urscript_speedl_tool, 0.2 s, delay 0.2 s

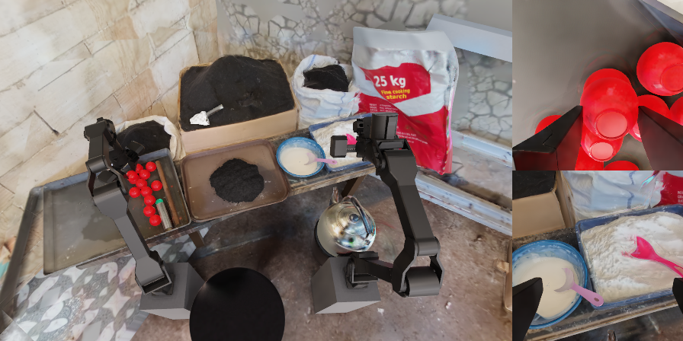R 301 667 527, -4 64 77, 100 1 4, 86. L -487 894 551, 0 100 -1, 46 1 89, 34. Camera 948, 0 85 53, 100 0 0

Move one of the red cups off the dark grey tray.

speedl(in_tool([0.000, 0.000, 0.000, 0.00, 0.00, 0.00]), a=5) # right
rq_move(0) # right
speedl(in_tool([0.000, 0.000, 0.010, 0.00, 0.00, 0.00]), a=5) # left
rq_move(163) # left
